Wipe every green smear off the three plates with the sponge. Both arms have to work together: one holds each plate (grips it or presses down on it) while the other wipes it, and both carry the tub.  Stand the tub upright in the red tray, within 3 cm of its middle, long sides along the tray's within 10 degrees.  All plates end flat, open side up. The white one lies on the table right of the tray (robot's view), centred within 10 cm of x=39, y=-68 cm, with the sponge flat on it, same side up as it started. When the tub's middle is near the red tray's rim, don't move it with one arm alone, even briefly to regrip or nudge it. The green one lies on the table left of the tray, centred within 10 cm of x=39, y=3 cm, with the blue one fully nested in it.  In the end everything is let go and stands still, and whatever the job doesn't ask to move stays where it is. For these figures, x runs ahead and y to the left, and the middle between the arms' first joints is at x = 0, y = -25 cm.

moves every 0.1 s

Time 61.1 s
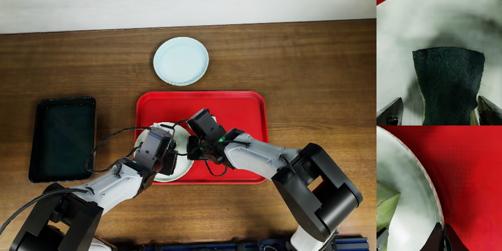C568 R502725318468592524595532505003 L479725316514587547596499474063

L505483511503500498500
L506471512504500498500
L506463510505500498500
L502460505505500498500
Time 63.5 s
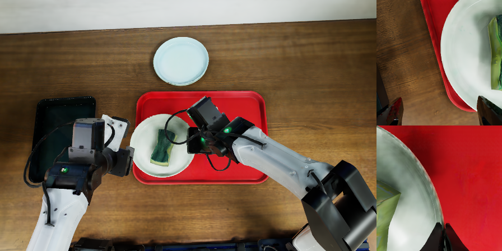C568 R502708317468592524595532505003 L455694308513587547597499474063

hold
hold
hold
hold
R512500503 L494501498500493500500
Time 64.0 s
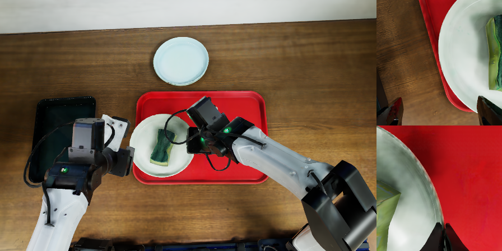C568 R502708317468592524595532504003 L455693308514587547597499474063

R524501506 L488503497500486499500
R536504507500501499498 L482505495500479498500
R545510506 L477510492499474497500
R546514502497499498498 L474515490498471497500
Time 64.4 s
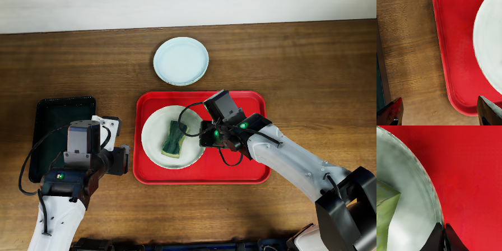C568 R512706322469591529595532501003 L452691308509585552599496489063

R544514501497498498498 L473519488497470497500
R543513500497497499498 L472519489497469497500
R543513499497497499498 L472518488498469498500
R543514498496497499498 L472518489498469498500
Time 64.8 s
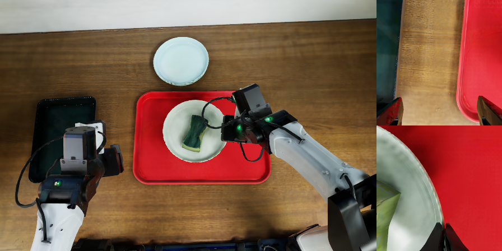C568 R527706326471591530595531498003 L445693306499585553598491516063

R542514497496497499498 L471518488498469498500
R540513497496496500498 L471518488498468497500
R540513497497496500498 L471518487498468497500
R539513497497496501498 L472517487498468498500
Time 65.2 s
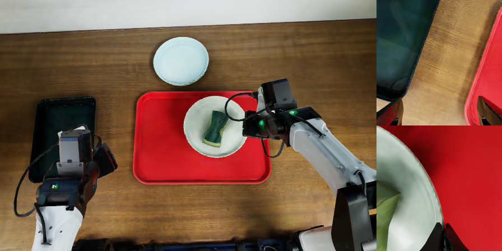C568 R541707329473591531596529496003 L438694304488585551590487543063

R539513497497496501498 L472518487498469498500
R538513497496496501498 L472519486498469498496
R537513497496496501498 L471520485497469498500
R536513500497496502498 L472520485497469498500
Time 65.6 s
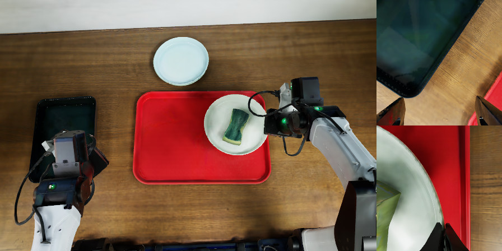C568 R556708330475592531596528494003 L431696303478585547574483565060

R536513503497496502498 L472520484497469498500
R536512505497496503498 L473520484497469498500
R535512505497496503498 L473520483497469498500
R535512506498496503498 L473520483497469498500
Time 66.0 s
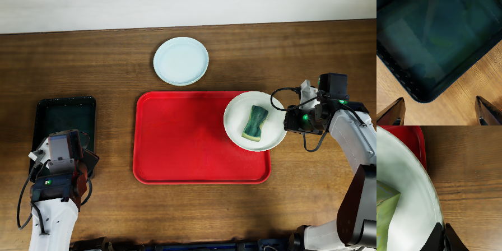C568 R570709333477592531596527492003 L424698301469586540552480583059

R535512506498496503498 L473518483497469498500
R535512506498496503498 L474517484497469498500
R535512505498497504498 L474515484498469498500
R535512505498497504498 L474512485499469498500
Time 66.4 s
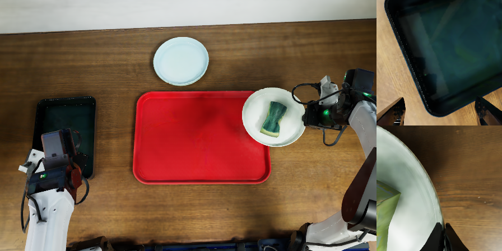C568 R584709336478593531596526491003 L418702297464589529525479595059

R535512505498497504498 L474509487499469499500
R535513506499497504498 L477507489499472499500
R535513506499497504498 L478506490499475500500
R535514505498498504498 L484504491499482501500
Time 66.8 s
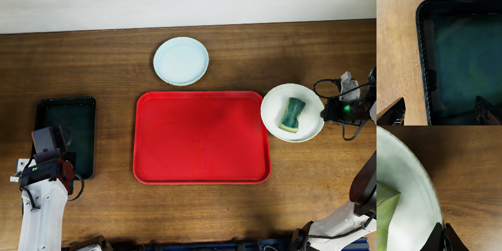C568 R598710339479593531596525490003 L412703296461590520501479598059

R535514505498498505498 L489503493498489502500
R535514506499498505498 L493503493498493503500
R535514506499498505498 L494503494497495503500
R535515506499498505498 L494504493497496503500
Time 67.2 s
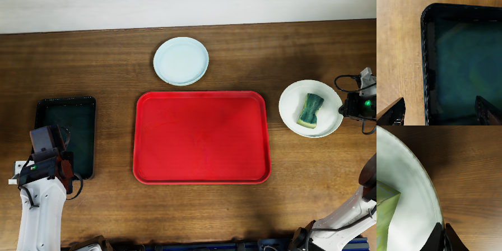C568 R611710342480593531596524489003 L411703295460590519496478597059

R535515506499499505498 L494504494497496503500
R533522505500499505498 L495503494497497502500
R530527504500499505498 L497503495498498501500
R517539500499498506498 L498502497
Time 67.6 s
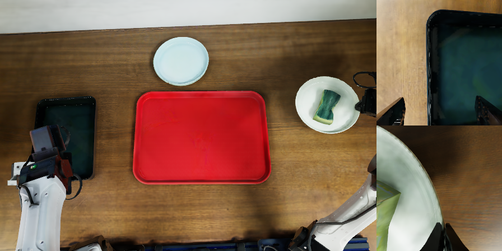C568 R624712345482593532596523487003 L410704294458589516494479598059

R506547498498498506498 L500502498
R498543497498498507498 L501502498
R493538494498498507498 L501502498
R491531491497498508498 L501502499
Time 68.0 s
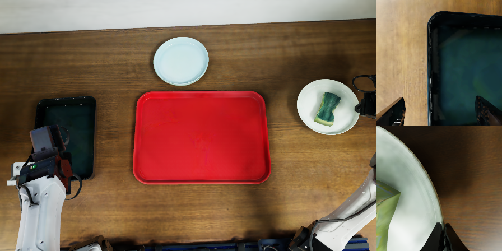C568 R627719347483593533597522488003 L410704294458589516493479598059

R491527490497499508498 L501502499
R490525490497499508540 L501502499
R490524490497499508540 L501502499
R491525489496499508537 L501502499
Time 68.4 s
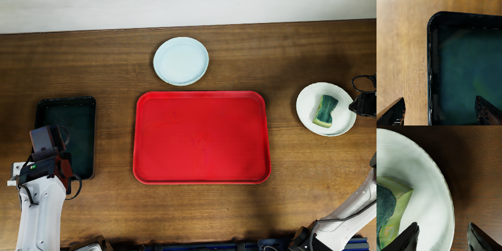C568 R626719347481592534597524489045 L410704294458589516493479598059

R492525489496499507515 L501502499
R493522489496499506507 L501502499
R496514492497500504500 L501502499
R499505497 L501502499
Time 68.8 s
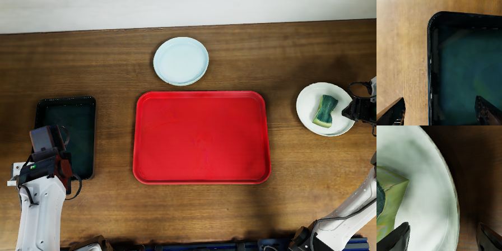C568 R624725345476592530595529489055 L410704294458589516493480598059

L501502499
R503493503501500499500
R506485507503500497500
R507474509503500497500
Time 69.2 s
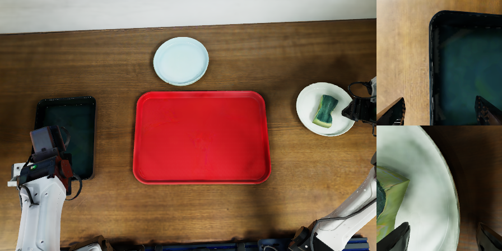C568 R624725345475592530595529489055 L410704294458589515493480598059

R508463509504500497500
R507456508504500496500
R504452505504500496500
R504457506505500496500
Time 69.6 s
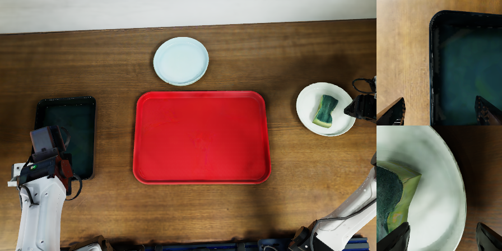C568 R624719344473592528594531488055 L410704294458589515493480598059

R504454508506500495500
R501456507505500495500
R499457506505500496500
R499459507505500495500
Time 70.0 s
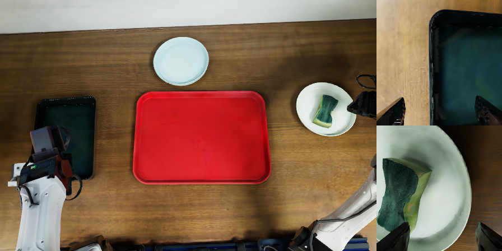C568 R623713343473592527594531488055 L410704294458589515493480598059

R499461507505500495500
R500463507505501495500
R500465507505501496500
R499465507505501496500
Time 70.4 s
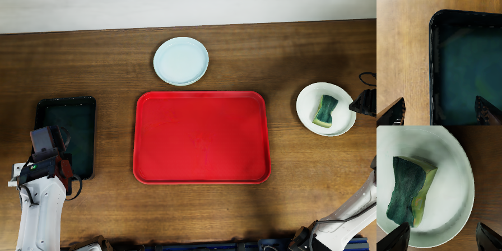C568 R623710342472592527594532488055 L410704294458589515493480598059

R498466507505501496500
R498466508505501496500
R499468509505500495500
R499470509505500495500
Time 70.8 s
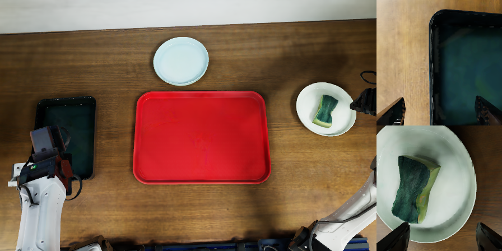C568 R622708342472592527594532487055 L410704294458589515493480598059

R499472508505500495500
R500473508505500495500
R500473508505500495500
R500474508505500496500
R501477507504501496500
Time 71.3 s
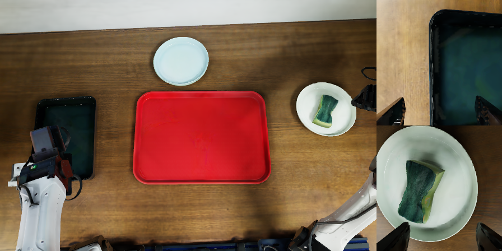C568 R622703344475592530595530489055 L410704294458589515493480598059

R501487504502501497500
R500497500
R500503499
R501504498
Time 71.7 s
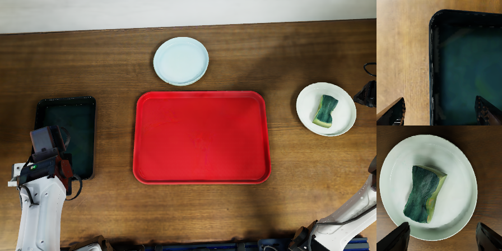C568 R622700345476592531595529489055 L410704294458589515493480598059

R501504499
R501503499
R500503499
R500503499
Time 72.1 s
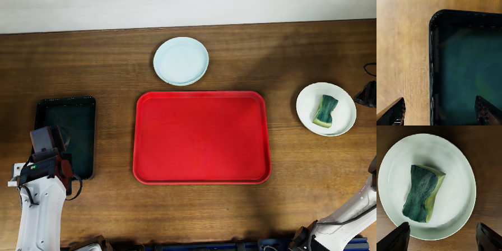C568 R622700344476592531595528488055 L410704294458589515493480598059

R500503499
R500503499
R499503500
R499502500 L497511501
R499502500 L495523501
R500502500 L495531499
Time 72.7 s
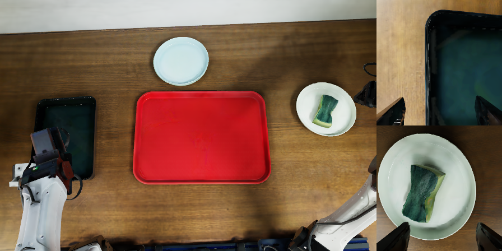C568 R622700344477592531595528488055 L408709295457589517493478597059

R500502499 L497530498
R500502499 L498524499
R500502499 L498518499
R500502499 L499514499
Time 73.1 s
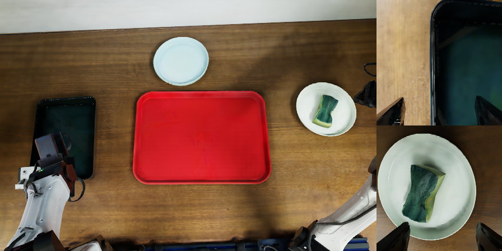C568 R622700344477592531595528488055 L407716295458589516493479598059

R500502499 L499512500
R500502499 L499511500
R500502500 L499510500
R500502499 L499509500
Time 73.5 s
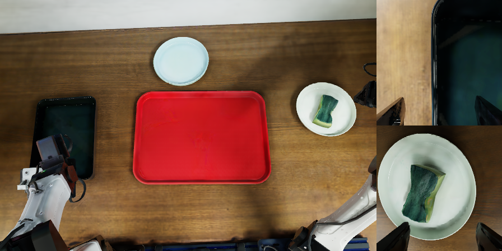C568 R622700344477592531595528488055 L407720295458589516493479598059

L500509500
R500502499 L500508500
R500502500 L500506499
L500503500
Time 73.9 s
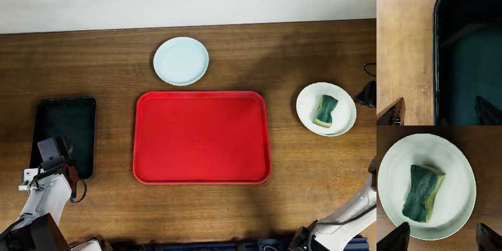C568 R622700344477592531595528488055 L406722295458589516493480598059

hold
hold
hold
hold
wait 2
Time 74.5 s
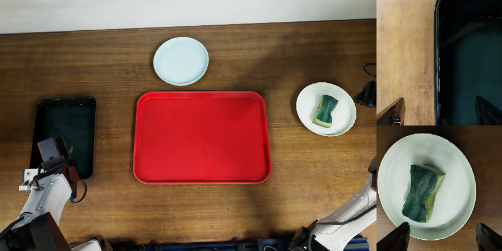C568 R622701344476592530595528488055 L406722295458590515493480598059

hold
hold
hold
hold
L500500500500500501460
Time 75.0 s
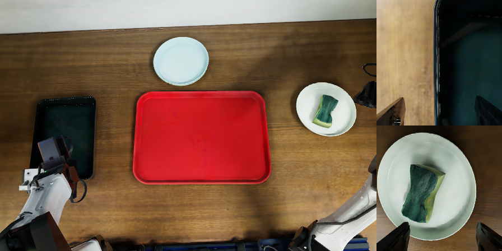C568 R622701344476592530595528488055 L406722295458590515493480598049

L500500500500500501460
L500500500500500501462
L500500499499500500480
hold
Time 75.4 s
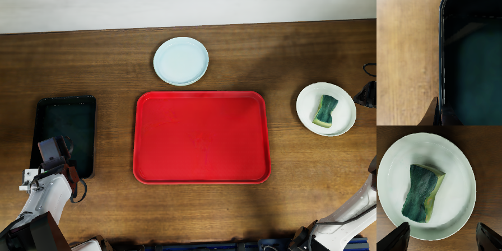C568 R622701344476592530595528488055 L406722295458589515493480598003

hold
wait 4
R488499499501499501500 L497498501500503501498
R476499499502497501500 L493498501500506501498
R463496499504496501500 L491498500500509501498
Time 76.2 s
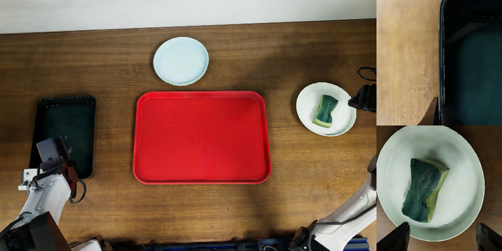C568 R618705343474593527595530489055 L405722295458589516495480598003

R457484502507496499500 L490498501500511501498
R457475503509497499500 L490498501500512501498
R457475503509498500500 L491498501500513501498
R457480502508498501500 L491498502500514501498
